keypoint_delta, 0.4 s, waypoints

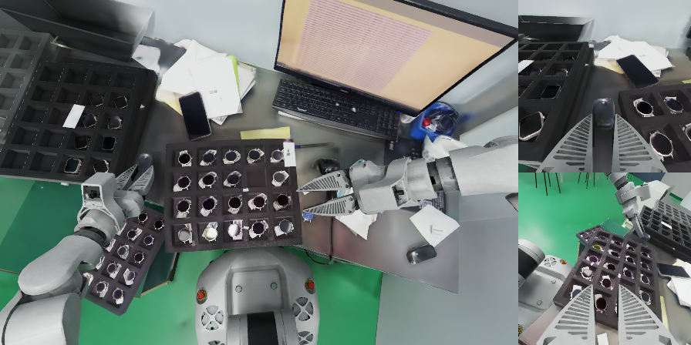R 138 514 97, -70 72 -2, -32 -28 91, 39. L -302 634 198, 3 63 77, 100 2 -5, 34. Base. Head -16 52. Camera 705, 5 95 30, 100 -5 0

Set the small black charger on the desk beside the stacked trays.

R500500500499499504501501496 L497506495494502500505503498 B500500500 E500500
